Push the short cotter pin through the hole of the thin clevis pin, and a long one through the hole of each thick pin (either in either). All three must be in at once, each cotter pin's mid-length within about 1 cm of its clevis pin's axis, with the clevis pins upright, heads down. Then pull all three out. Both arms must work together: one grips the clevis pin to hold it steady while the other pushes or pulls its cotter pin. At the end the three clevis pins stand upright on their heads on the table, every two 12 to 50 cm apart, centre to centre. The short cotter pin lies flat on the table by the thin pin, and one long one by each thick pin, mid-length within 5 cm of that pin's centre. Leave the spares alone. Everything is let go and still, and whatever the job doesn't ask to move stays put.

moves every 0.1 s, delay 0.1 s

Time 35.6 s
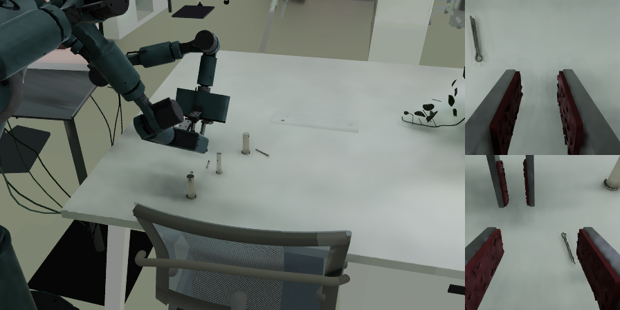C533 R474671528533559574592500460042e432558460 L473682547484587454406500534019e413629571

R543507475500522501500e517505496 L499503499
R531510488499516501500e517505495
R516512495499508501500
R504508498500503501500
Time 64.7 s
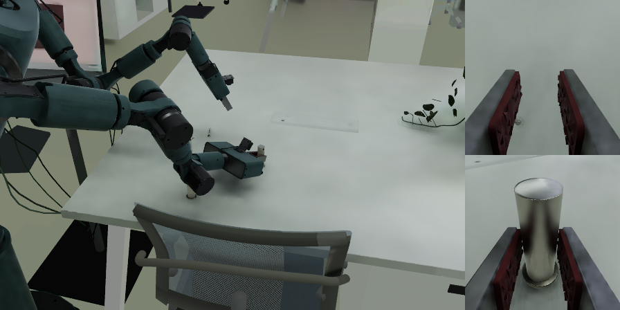C533 R520681533568534565569500428019e463597444 L497662572542589518537501407020e405636549

L492506506503468496500
L488512506504469496500
L486517505505469496500
L482524504505469497500
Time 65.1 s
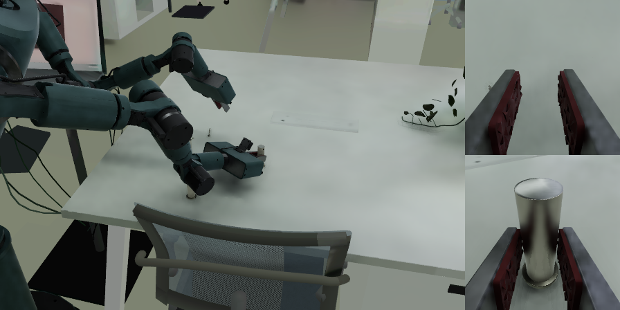C533 R520681533568534565569500428019e463597444 L493666575534585541577500436020e402636542

L480525503505469498500
L478526502505470499500
L478524501505471499500
L486521500503482499500
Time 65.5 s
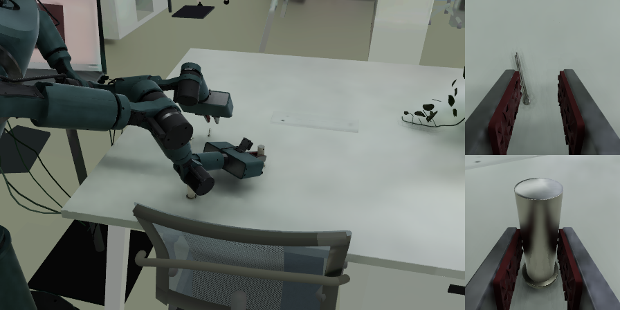C533 R520681533568534565569500428019e463597444 L484677576513580558598500478020e402634539

L495518500502493500500
L498510500
L500502500
hold
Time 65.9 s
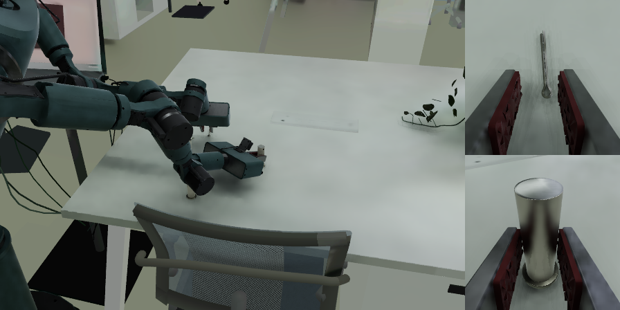C533 R520681533568534565569500428019e463597444 L480684576505579561600501491020e404632540

hold
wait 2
L502504501500497500495
L503509503500495500495
L503510503500496500494
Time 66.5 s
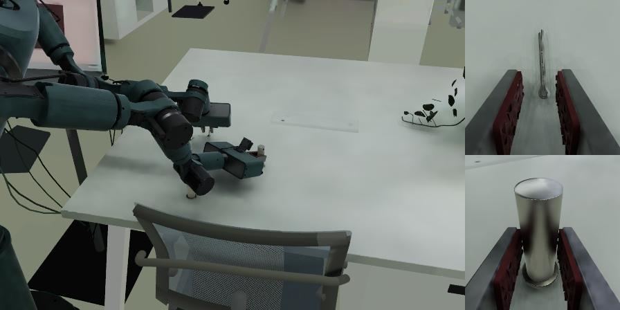C533 R520681533568534565569500428019e463597444 L481685576504579562600501493017e405631540

L502510502
L501506501
hold
hold
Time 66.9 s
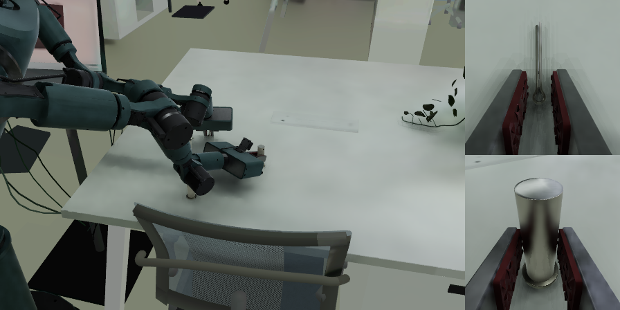C533 R520681533568534565569500428019e463597444 L482688577502579562600501496012e407629542

hold
L500496499
L499494499
L499499500
L500505500
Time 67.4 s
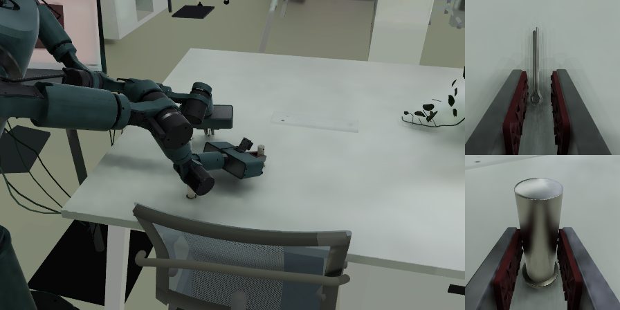C533 R520681533568534565569500428019e463597444 L482687577503579562600500496012e407629542

L500505500
hold
hold
hold
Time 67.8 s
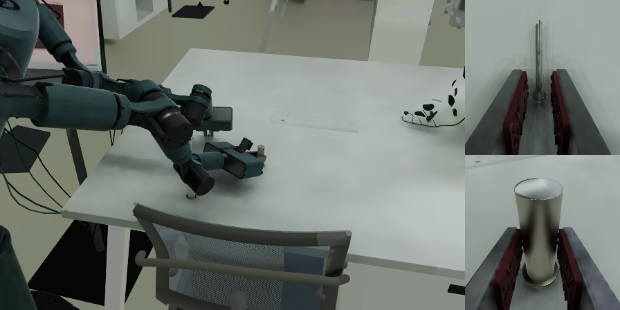C533 R520681533568534565569500428019e463597444 L482688576502579562600501496012e407629542

hold
L500500500500500500495
L500500500500500500495
L500500500500500500495
L500500500500500500495
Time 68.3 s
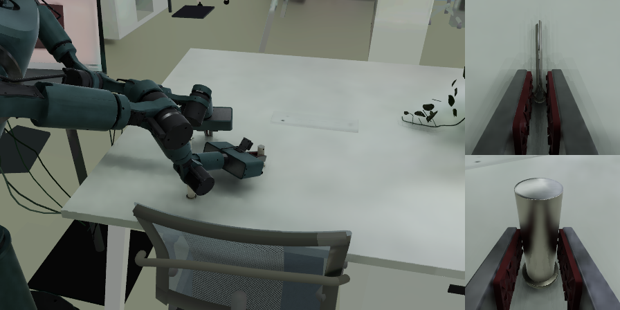C533 R520681533568534565569500428019e463597444 L482688576502579562600501496007e407629542

L500500500500500500495
L500500500500500500495
L500500500500500500495
L500495500500500500506
L500490500
L500488499
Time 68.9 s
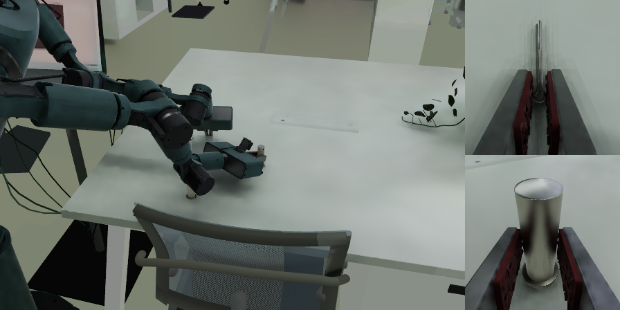C533 R520681533568534565569500428019e463597444 L482687576502579562600500496007e407629542

L500488499
L500493500
hold
hold
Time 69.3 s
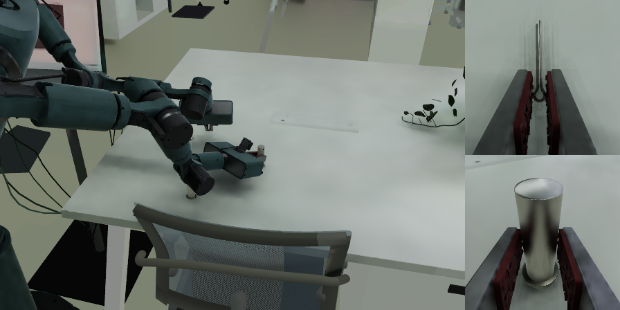C533 R520681533568534565569500428019e463597444 L482683577503579562600500496007e407629541

hold
L506493502500503500500
L511486503500507500500
L523472506500515500500
L533461508500521500500
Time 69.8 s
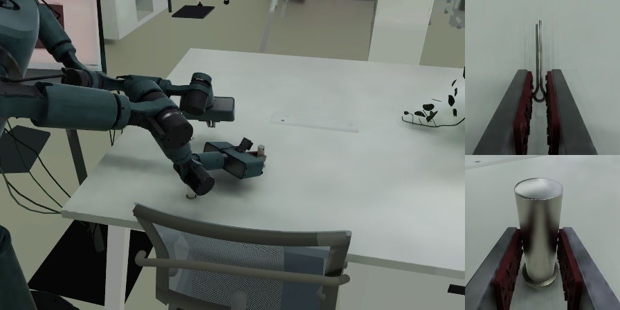C533 R520681533568534565569500428019e463597444 L485679577507579561599501487007e408629542

L539455508500524500500
L541453506500527500500
L542459501500529499500
L541466498500530499500
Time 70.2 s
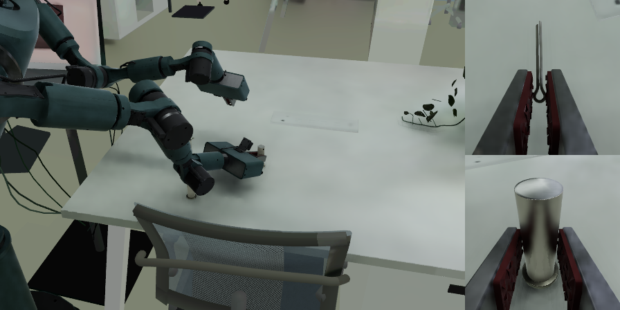C533 R520681533568534565569500428019e463597444 L502660579529579554587502450007e411626546

L537480493500531500500
L534490490500531500500
L527497485500531500500
L523500483500531500500
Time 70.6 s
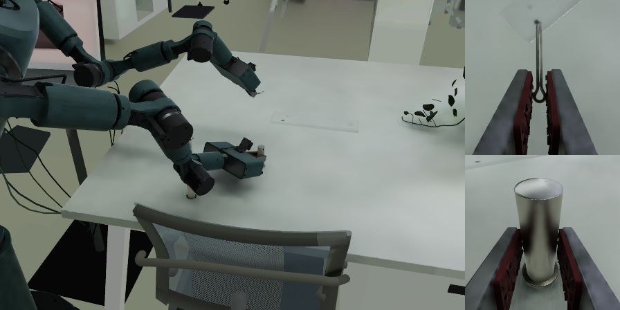C533 R520681533568534565569500428019e463597444 L517653575550579535554503416007e413625551

L517500480500531500500
L512499479500530500500
L506501477500530500500
L501502476501531500500
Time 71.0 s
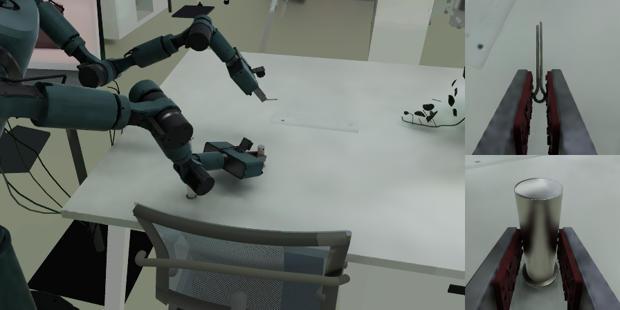C533 R520681533568534565569500428019e463597444 L523653566560580509509504400007e414627557

L495507476501531500500
L490512477500531500500
L483522479500531500500
L478530480500530500500
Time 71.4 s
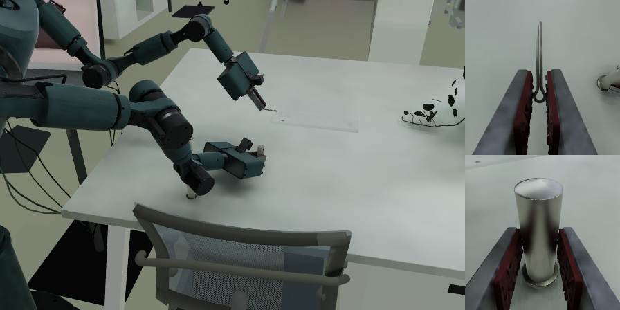C533 R520681533568534565569500428019e463597444 L521656556558579481461506408007e412630564

L473534483500529501500
L471532485500528500500
L479523490500520500500
L486515494500512501500
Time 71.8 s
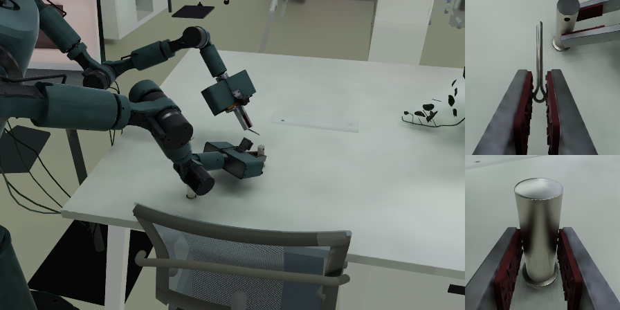C533 R520681533568534565569500428019e463597444 L510669549545579459427506432007e409635571

L495507496500505501500
L501502497499501501500
L503500496498500501500
L503499496
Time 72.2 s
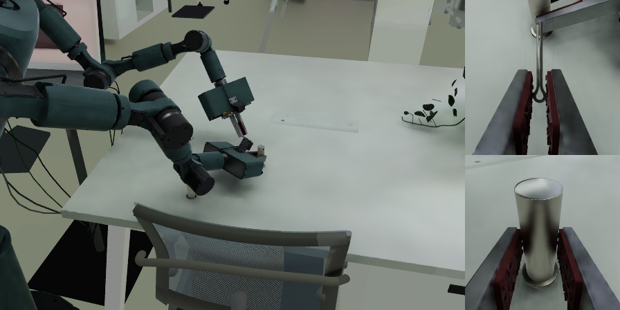C533 R520681533568534565569500428019e463597444 L508673547540580456422504438007e408635572

L502499498
hold
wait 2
R500501500 L502501499
R500502500 L503501499499499501500
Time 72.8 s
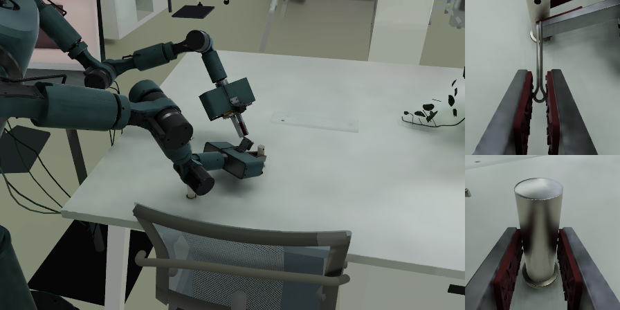C533 R520681533568534565569500428019e463597444 L509673546540580455422504438007e409634572

L503501498
L504500497499500501500
L503500496498500501500
L503499496
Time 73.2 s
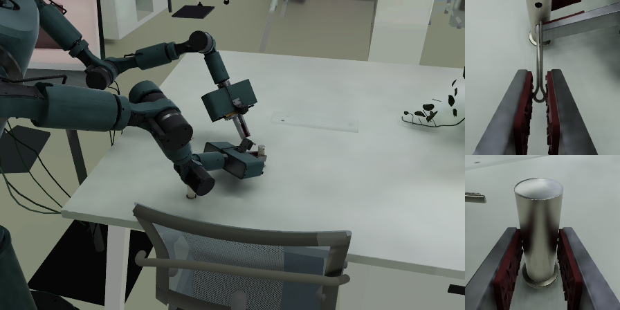C533 R520681533568534565569500428019e463597444 L510673545539580454422501437007e410633572

L501500498
hold
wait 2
L502500499499500501500
L505500497
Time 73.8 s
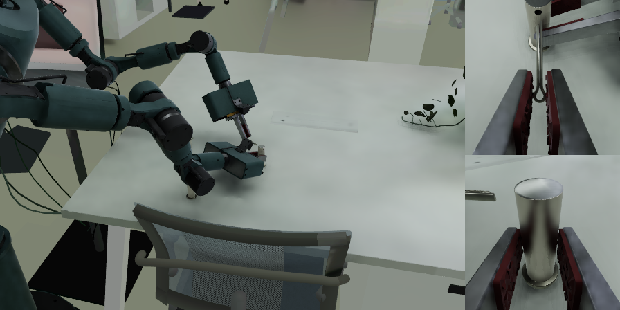C533 R520681533568534565569500428019e463597444 L510673545539579453423500437007e411632572

L505499496498499501500
L504499496
L502500497
L501501497
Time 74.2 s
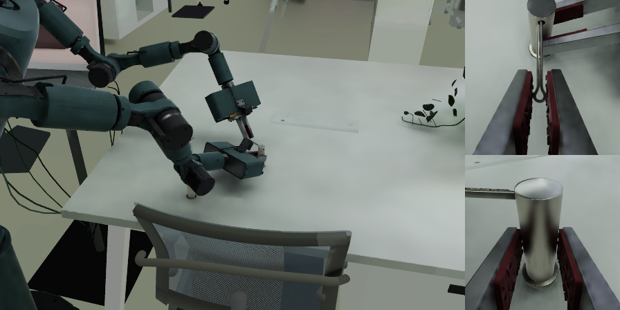C533 R521681533568534565569500428019e463597444 L512673543538579452423498436007e413630572

L500501497499500501500
L500500497
L501499498
L502499499
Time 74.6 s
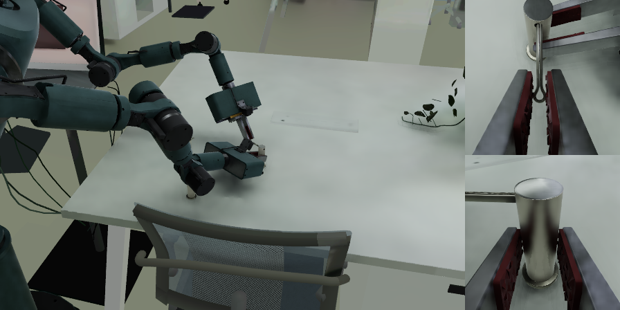C533 R521681533568534565569500428019e463597444 L512673542537579451423497436007e413629571

hold
hold
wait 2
L503500496
L506500493
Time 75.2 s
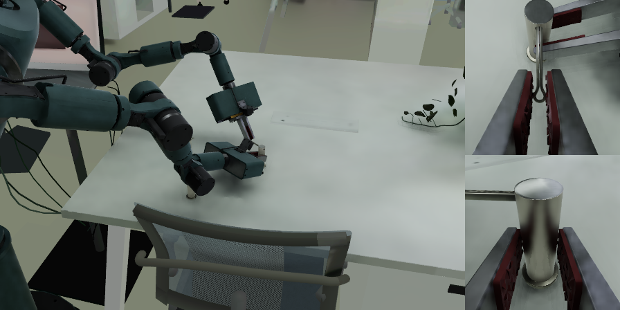C533 R521681533568534565569500428019e463597444 L513673542537579451423497436007e414628571

L508499492
L508499491
L508498491
L507499492
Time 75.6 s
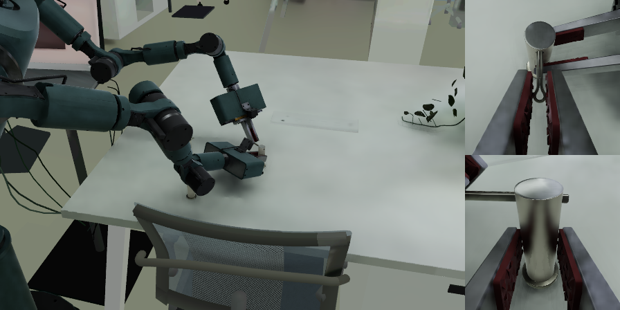C533 R521681533568534565569500428019e463597444 L516673538537579451423497436007e416625570

L504499496
L501499498
hold
hold
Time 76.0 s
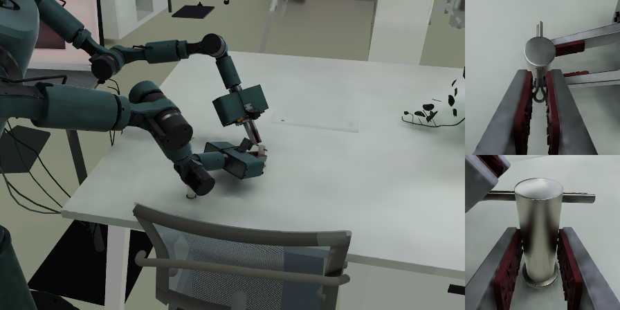C533 R521681533568534565569500428019e463597444 L517673537537579451423497436007e417623569

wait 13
L497500505
L493500510
L489500513
L487501515
R500500500500500500524 L488502514499500501506
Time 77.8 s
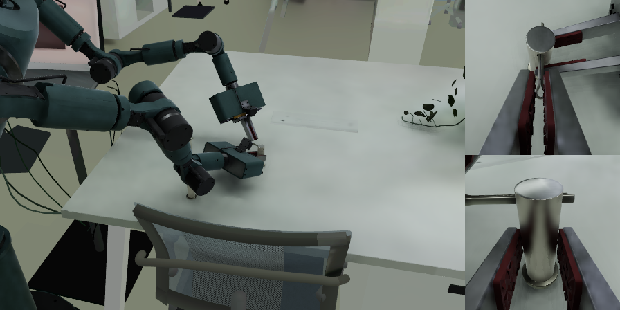C533 R520681533568534565569500428019e463597444 L515672540538578451423497436003e415627571

R500500500500499500524 L490502512
R496498496500500500516 L500505510500499500506
R500500500 L500500500500500500500
R500500500 L500500500500500500506
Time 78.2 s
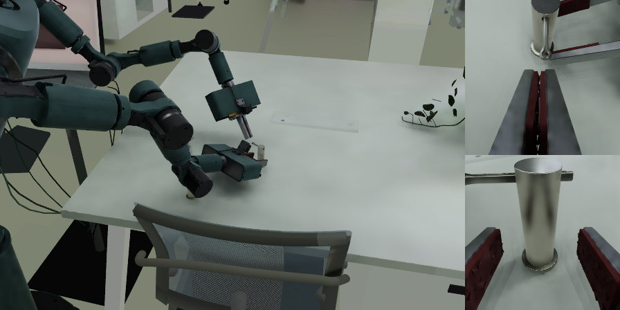C533 R519683532568535565569500428042e463597444 L512673545537578451423496436000e413629572

R499499498 L501502502
hold
hold
hold
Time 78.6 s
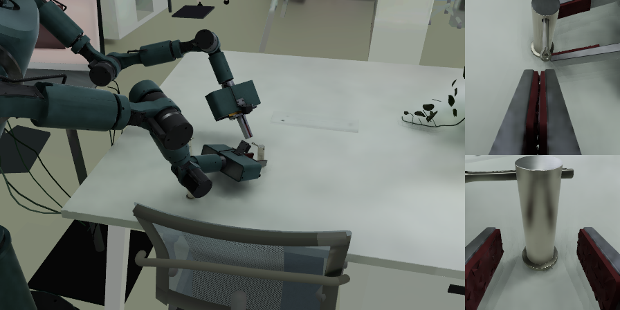C533 R519683532568535565569500428042e463597444 L512673544538578451423496436000e413629572

hold
L500500500500500500515
L500500500500500500515
L500500500500500500506
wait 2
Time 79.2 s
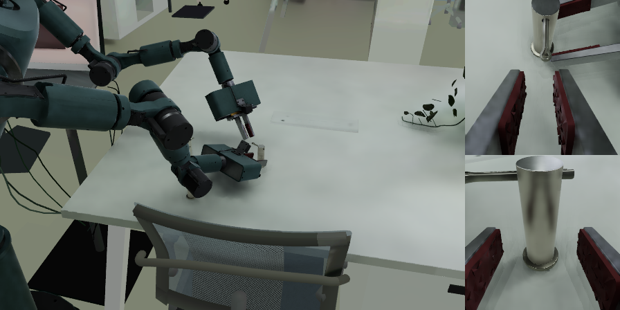C533 R519683532568535565569500428042e463597444 L512673544538578451423496436015e413629572

hold
L501499499502500498500
L503497497503500497500
L506500490
L510502484
L510502485
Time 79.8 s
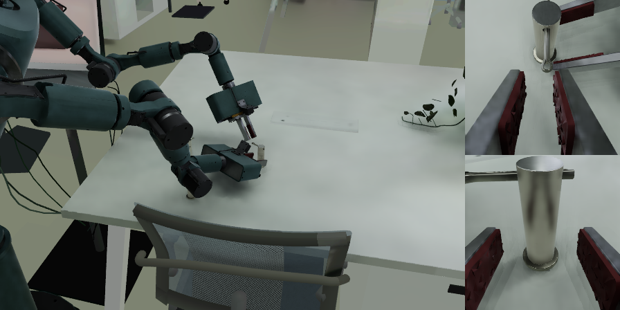C533 R519683532568535565569500428042e463597444 L514674542539579453423500436015e413629571

L508500487
L502501495
L498502502
R503496506500500500486 L498502503
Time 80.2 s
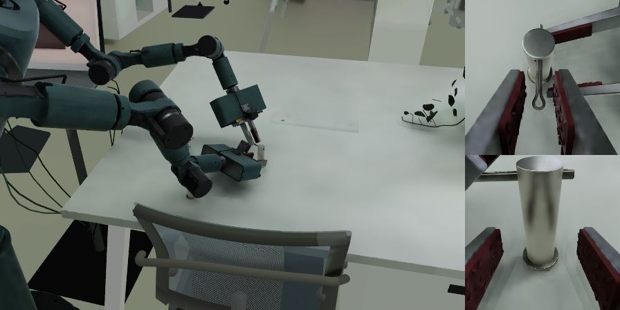C533 R519683532568535565569500428042e463597444 L516674538540578452423500436015e415627569

R506491512500499500486 L498501502
R504494508500499500466 L499500501500500500495
R501498502500500500470 L499500500500500500495
R500500500500500500482 L500500500500500500494
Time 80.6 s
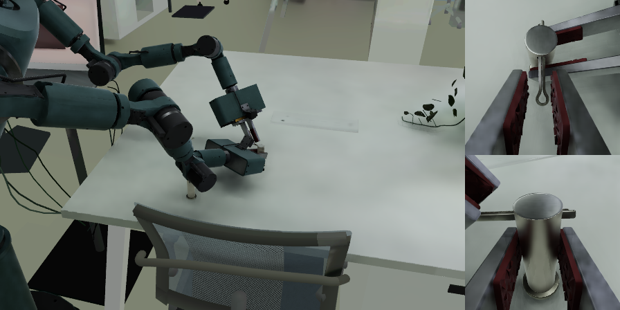C533 R521680535567534565570500428019e463596444 L516674539540578453424500436011e414628569

R500500500500500500482 L500500501500500500495
R500500500500500500482 L500500500500500500495
hold
hold
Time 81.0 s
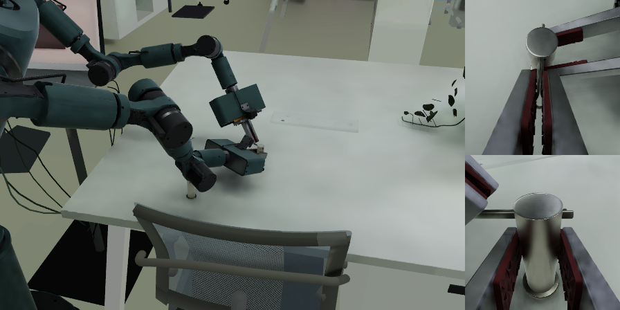C533 R521680535567534565570499428019e463596444 L516674539540578452424500436003e414628569

hold
hold
L500500500500500500506
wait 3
L499500502
L497500504
L495500507
L493500509
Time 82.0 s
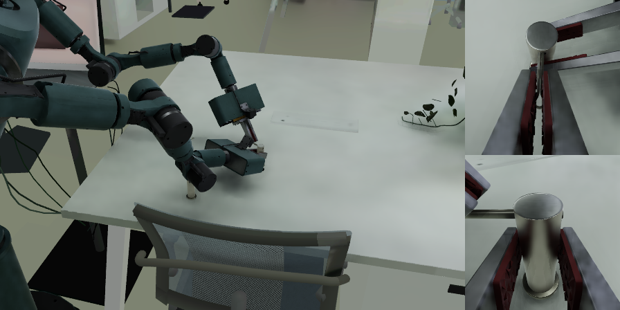C533 R521680535567534565570499428019e463596444 L515674540540578452423500436003e413629570

L492500509
L492500509
L493501508
L493501508
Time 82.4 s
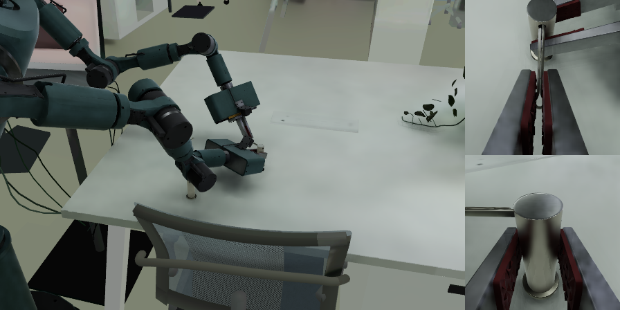C533 R521680535567534565570499428019e463596444 L512674543540578453423500436003e411631571

R499500500500500500524 L501504508
R500500500500500500524 L510507509
R495498495500500500516 L515519500500490500500
R490495490 L518531491500482499500
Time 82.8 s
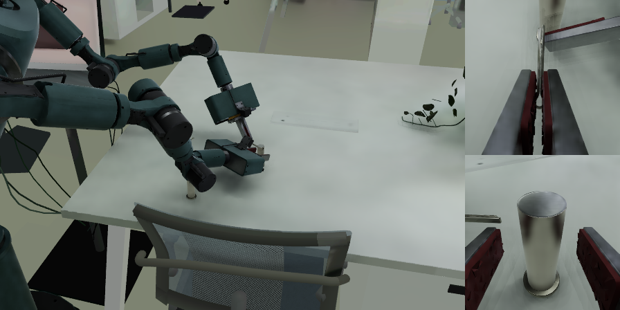C533 R520680535567535565570499429042e463595444 L513677547541579454426500433003e411632572

R479490482500498501500 L509530489500489500500
R469485475500496501500 L503520495500496500500
R465490488497485501500 L501509499500499500514
R464497503495475503500 L500502500500500500514
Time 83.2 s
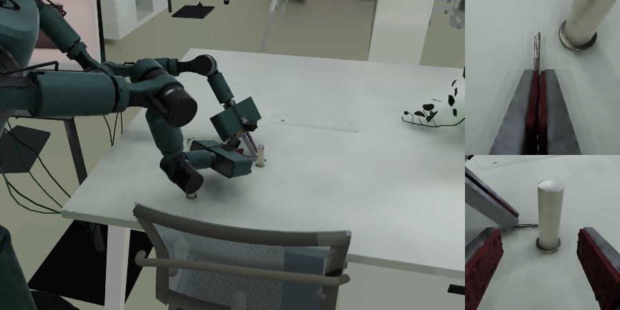C533 R509677528562536570575500434043e466585444 L517687545547579460435500424004e409634568

R466499506494472503500 L498493501500501500506
R466500506494472502500e515487483 L496485502
R466501507494472501500e513491485 L485471502501510501510
R467501507494473501500 L474459502502518501510
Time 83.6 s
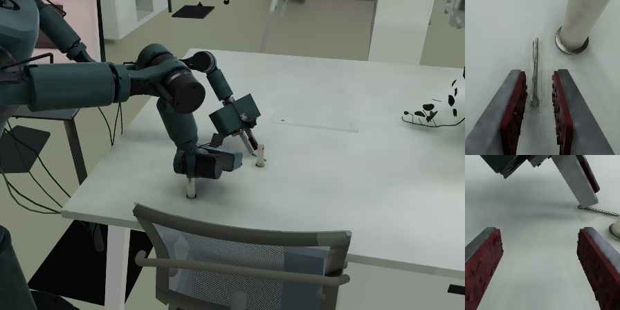C533 R493677530527545585595501469043e470577439 L515683545545579459433500426017e409634569

R467500507493472499500 L467462503502524501500
R466500507493471499500 L460471502503528502500e506490524
R467500507494473498500 L458483504504529502500
R469501506495475497500 L459492504504530502500
